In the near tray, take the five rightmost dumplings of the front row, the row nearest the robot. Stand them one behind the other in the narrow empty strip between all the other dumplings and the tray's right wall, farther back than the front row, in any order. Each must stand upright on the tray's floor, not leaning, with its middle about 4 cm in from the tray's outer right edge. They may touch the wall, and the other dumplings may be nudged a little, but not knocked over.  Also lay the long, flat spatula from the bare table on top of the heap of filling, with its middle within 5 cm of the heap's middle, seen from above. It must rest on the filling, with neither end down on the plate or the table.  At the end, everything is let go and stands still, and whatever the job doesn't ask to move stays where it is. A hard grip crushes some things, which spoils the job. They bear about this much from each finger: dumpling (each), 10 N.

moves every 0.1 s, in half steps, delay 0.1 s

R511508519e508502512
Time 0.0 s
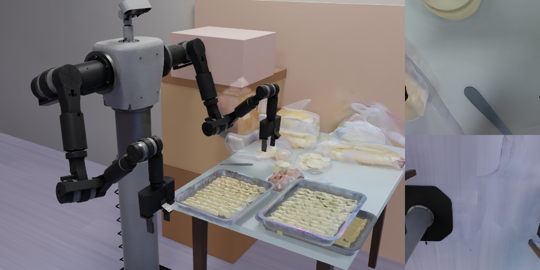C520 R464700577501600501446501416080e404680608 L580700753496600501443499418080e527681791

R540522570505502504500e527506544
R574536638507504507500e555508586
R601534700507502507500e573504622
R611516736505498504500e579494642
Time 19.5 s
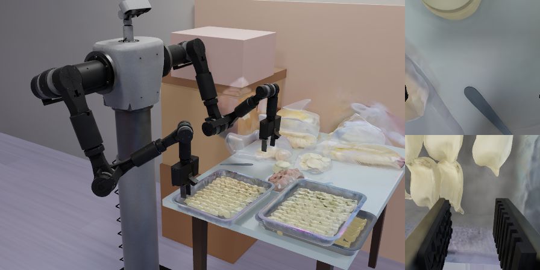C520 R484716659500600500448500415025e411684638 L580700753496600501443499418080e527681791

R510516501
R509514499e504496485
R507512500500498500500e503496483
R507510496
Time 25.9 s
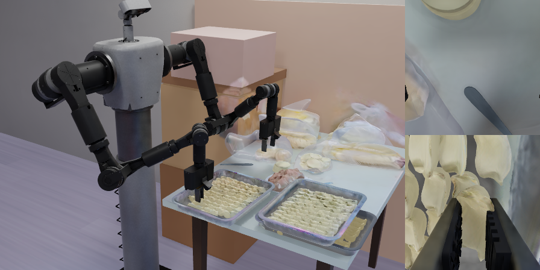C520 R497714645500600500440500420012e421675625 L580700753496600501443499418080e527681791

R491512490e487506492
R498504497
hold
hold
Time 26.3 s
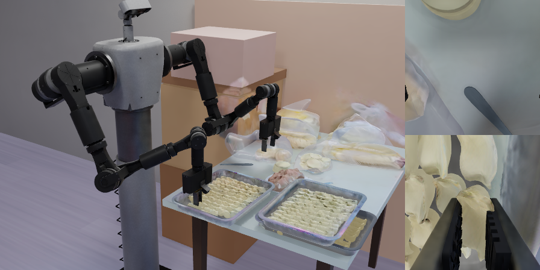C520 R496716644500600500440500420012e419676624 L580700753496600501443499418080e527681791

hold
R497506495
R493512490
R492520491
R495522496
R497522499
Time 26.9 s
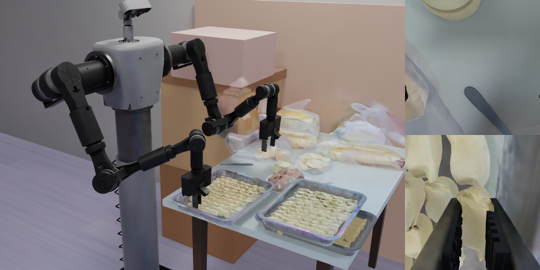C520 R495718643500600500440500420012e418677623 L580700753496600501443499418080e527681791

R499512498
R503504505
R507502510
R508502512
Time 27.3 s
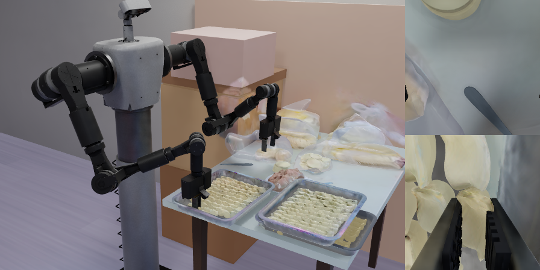C520 R495721643500600500440500420012e417677624 L580700753496600501443499418080e527681791

R508500512
R508500512
R504500507
R500500500
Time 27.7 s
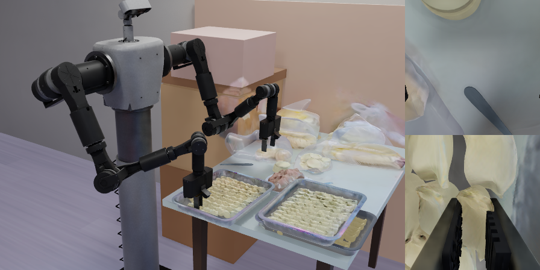C520 R497721645500600500440500420012e418677625 L580700753496600501443499418080e527681791

R496502493
R494502492
R496502493
R497502495
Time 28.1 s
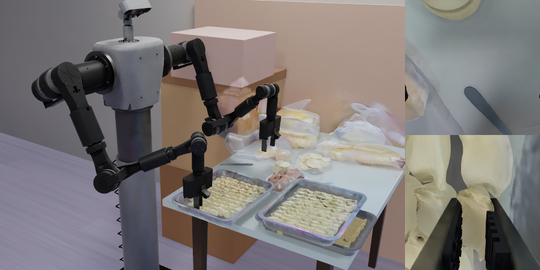C520 R496721644500600500440500420012e418677625 L580700753496600501443499418080e527681791

R497502495
R497502495
R498502497
R499502498
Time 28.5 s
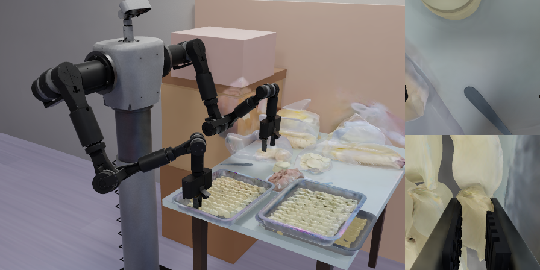C520 R496722643500600500440500420012e417677624 L580700753496600501443499418080e527681791

R499504498
R499504498
R500504500
R500506500
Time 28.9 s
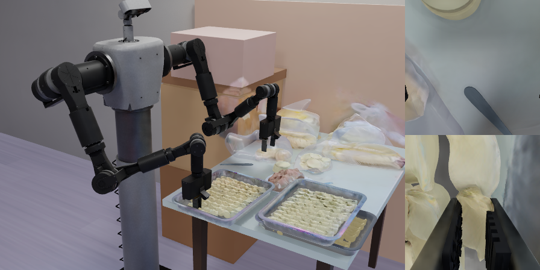C520 R496722643500600500440500420012e417678624 L580700753496600501443499418080e527681791

R498506501
R500504500
R500504500
R499506498
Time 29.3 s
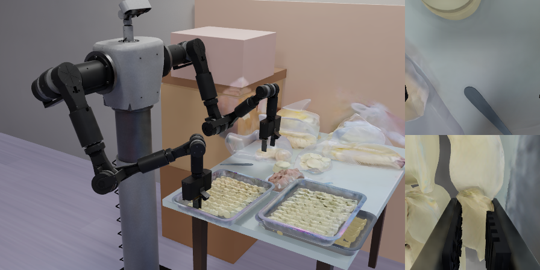C520 R496723643500600500440500420012e417678624 L580700753496600501443499418080e527681791

R499506498
hold
hold
hold
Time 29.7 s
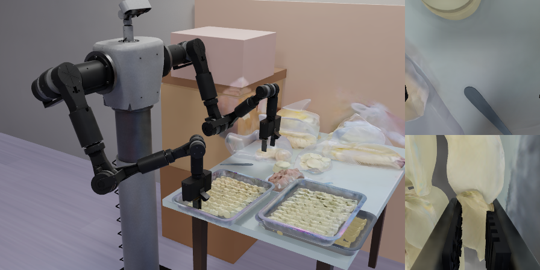C520 R496724643500600500440500420012e416678624 L580700753496600501443499418080e527681791

hold
R500500500500500500507
R500500500500500500507
hold
hold
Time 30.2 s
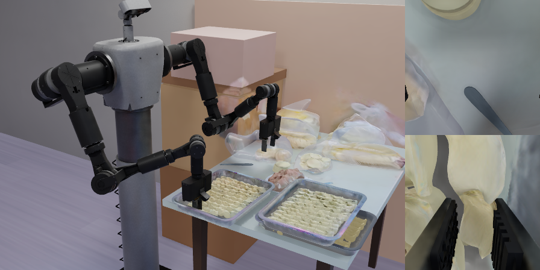C520 R496724643500600500440500420018e416678624 L580700753496600501443499418080e527681791

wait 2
R500488500
R500476500
R500470500
R503474501
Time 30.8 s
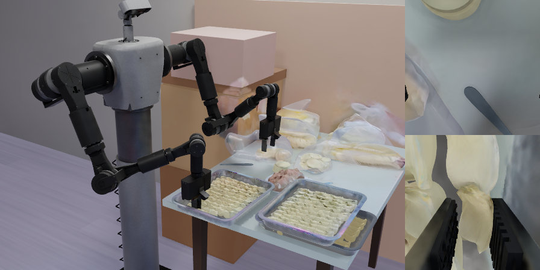C520 R495721643499600500441499420018e417677624 L580700753496600501443499418080e527681791

R503474501
R502472499
R502470499
R503470501
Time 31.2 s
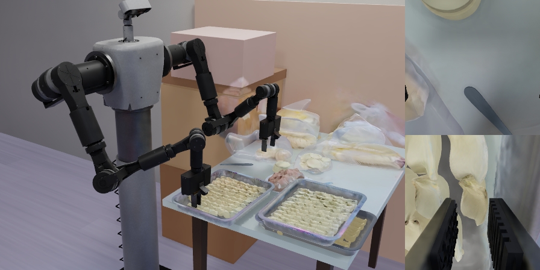C520 R495716643499600500440499420018e419676623 L580700753496600501443499418080e527681791

R503470501
R503472501
R502484499
R502494499
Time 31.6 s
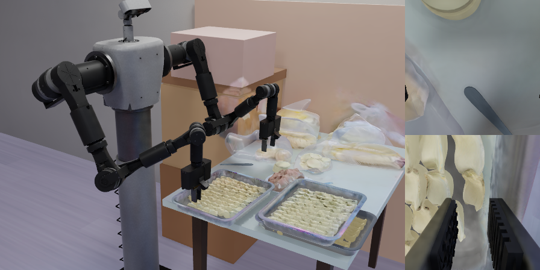C520 R495711643499600500440499420018e421675623 L580700753496600501443499418080e527681791

hold
hold
R482504546500496500500e492512524
R445508629500488500500e476532569
R433506651502484499500e473536581
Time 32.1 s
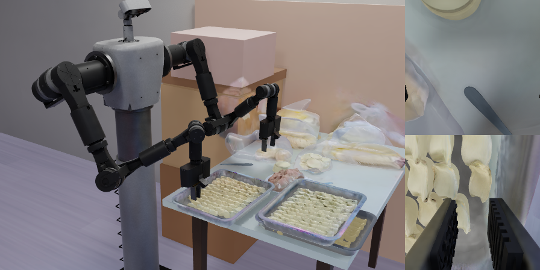C520 R492710649500600499441499419018e420676625 L580700753496600501443499418080e527681791

R463502585502490499500e484518547
R490500521
hold
hold
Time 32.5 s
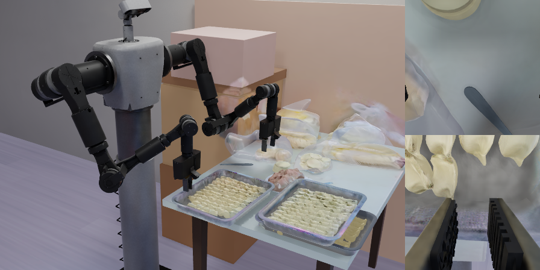C520 R485711665500600500447500415018e417680635 L580700753496600501443499418080e527681791

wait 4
R503508505e499502506
R509524513e498502511
R508528516e498502511
R502514511e500502507
R501504504
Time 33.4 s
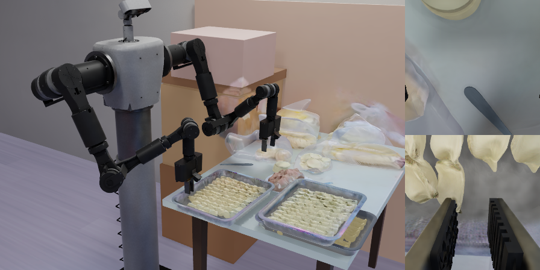C520 R487714666501600500446500416018e417680636 L580700753496600501443499418080e527681791

hold
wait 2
R506508501500506500506
R508516502500510500506
R507518503500510500500
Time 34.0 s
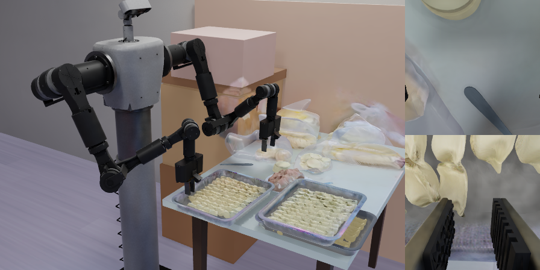C520 R488716667501600499444500417023e417680636 L580700753496600501443499418080e527681791

R507516503501508502500
R507514503501508502500
R506512501500508500500
R506512501500506500500e502498492
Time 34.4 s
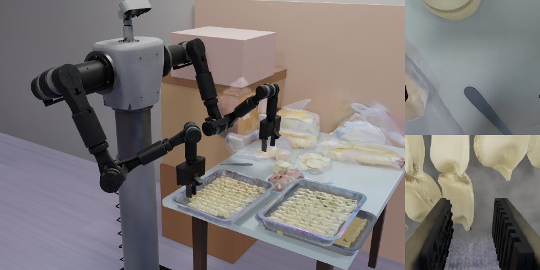C520 R489719667500600500438500421024e417681638 L580700753496600501443499418080e527681791

R504508502e502496489
R503508498
R502508499
R500510500
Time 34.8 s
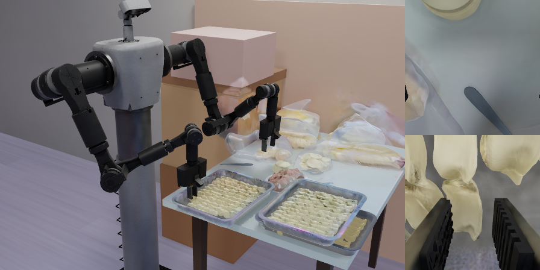C520 R490721667500600500437500422024e417681638 L580700753496600501443499418080e527681791

R498508501
R502504503
R503502505
R503500505
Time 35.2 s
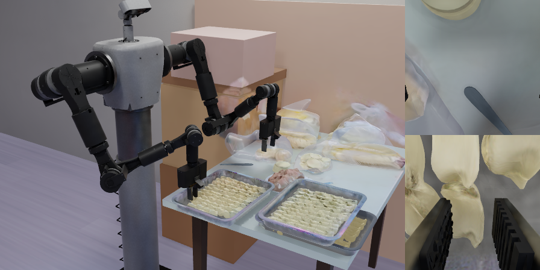C520 R491722668500600500437500422024e417680638 L580700753496600501443499418080e527681791

R503500505e505496489
R503500505e507494488
R504500499
R504500502
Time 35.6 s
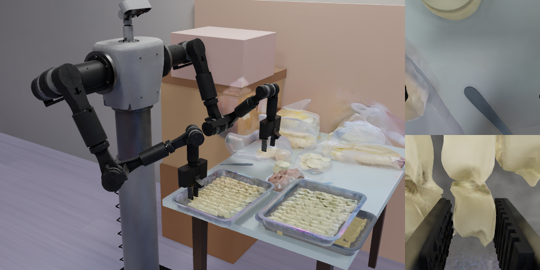C520 R491722669500600500437500422024e418680637 L580700753496600501443499418080e527681791

R501502502
R501504502
R500506500
R500506500
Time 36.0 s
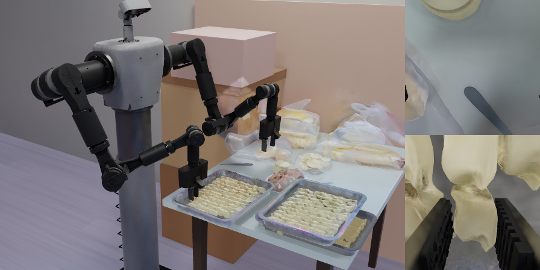C520 R492723669500600500437500422024e418680637 L580700753496600501443499418080e527681791

R500504500
R500504500
R500504500e501496487
Re501496487
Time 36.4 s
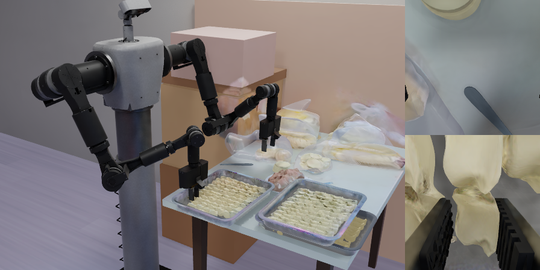C520 R491724670500600500437500422024e418680637 L580700753496600501443499418080e527681791

hold
hold
hold
R500500500500502500495
R500500500500502500495
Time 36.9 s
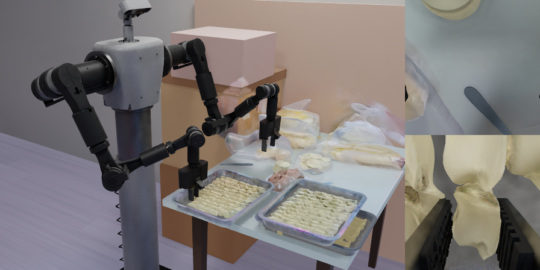C520 R492724669500600500437500423022e418680636 L580700753496600501443499418080e527681791

R501500502500500500495
R500500500500500500495
R500500500500500500495
hold
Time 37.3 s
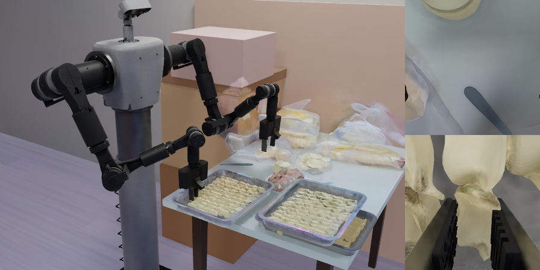C520 R492724669500600500437500423017e418680636 L580700753496600501443499418080e527681791

hold
hold
R500488500
R500476500
R503472501
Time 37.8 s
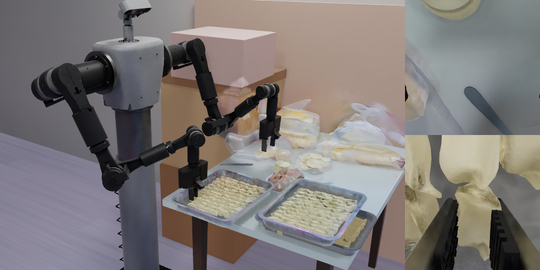C520 R491723669499600500437499423017e418679636 L580700753496600501443499418080e527681791

R503472501
R500470500
R502470499
R503470501
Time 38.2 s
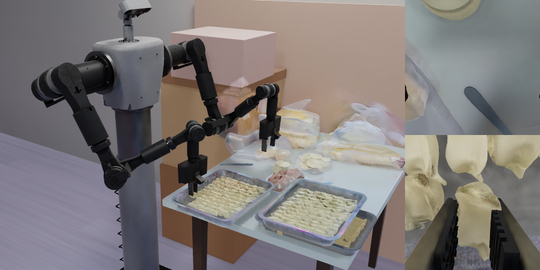C520 R491717669499600499437499423017e421678635 L580700753496600501443499418080e527681791

R503470501
R503470501e514488486
R502482499e510490486
R502494496
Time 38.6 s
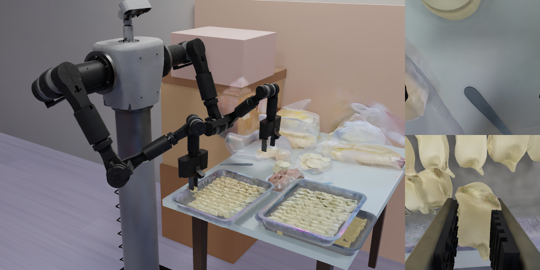C520 R492711669500600500437500423017e423676634 L580700753496600501443499418080e527681791

hold
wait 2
R526506463e508490480
R579516377498494501500e529464439
R613514303498492501500e545442409
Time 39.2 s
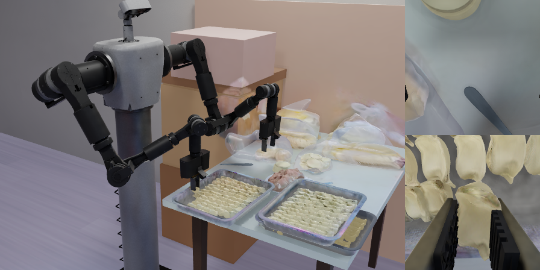C520 R499713660500600500440500420017e426673629 L580700753496600501443499418080e527681791

R592500322e536446420
R542494412e516472460
R510496479
hold
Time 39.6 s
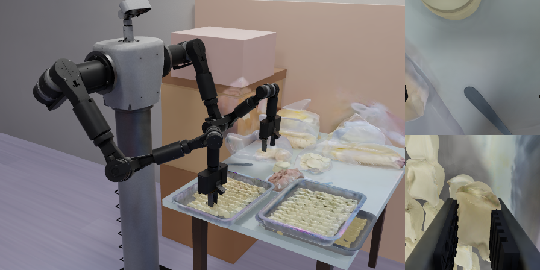C520 R511713636500600499440499420017e431666619 L580700753496600501443499418080e527681791

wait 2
R497506495e491506494
R489518483e481512489
R486520483e479514487
R491512490e486510493
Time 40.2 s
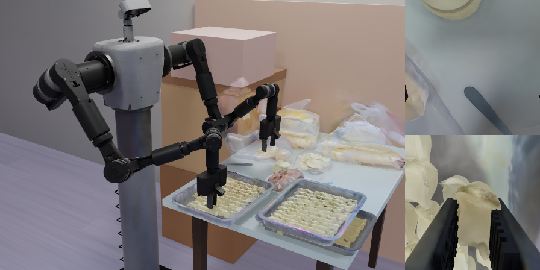C520 R509715635500600499440499420017e430666618 L580700753496600501443499418080e527681791

R497504495
hold
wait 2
R498506497
R494512492
